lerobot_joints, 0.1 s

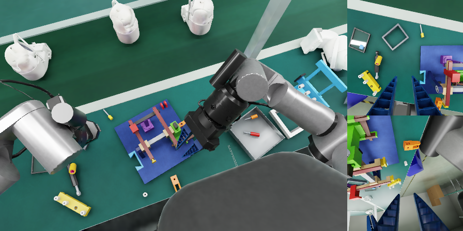R joints -33 -47 26 -109 -94 86 39, 260 -43 203, -26 66 -71, -97 -20 17, 26. L joints -61 67 -51 -121 68 88 12, 376 211 213, 25 6 -97, 22 -98 0, 28. Camera 144 23 878, 31 -11 -94, -33 -95 0
{"right_j1.pos": -33.0, "right_j2.pos": -47.1, "right_j3.pos": 25.6, "right_j4.pos": -109.1, "right_j5.pos": -93.6, "right_j6.pos": 85.8, "right_j7.pos": 39.4, "right_grip.pos": 26, "left_j1.pos": -61.2, "left_j2.pos": 67.1, "left_j3.pos": -51.0, "left_j4.pos": -120.8, "left_j5.pos": 68.2, "left_j6.pos": 88.5, "left_j7.pos": 11.8, "left_grip.pos": 28}

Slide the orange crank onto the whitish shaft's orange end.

{"right_j1.pos": -32.7, "right_j2.pos": -44.2, "right_j3.pos": 32.6, "right_j4.pos": -111.8, "right_j5.pos": -82.5, "right_j6.pos": 86.8, "right_j7.pos": 46.2, "right_grip.pos": 25, "left_j1.pos": -61.2, "left_j2.pos": 67.1, "left_j3.pos": -51.0, "left_j4.pos": -120.8, "left_j5.pos": 68.2, "left_j6.pos": 88.5, "left_j7.pos": 11.8, "left_grip.pos": 27}
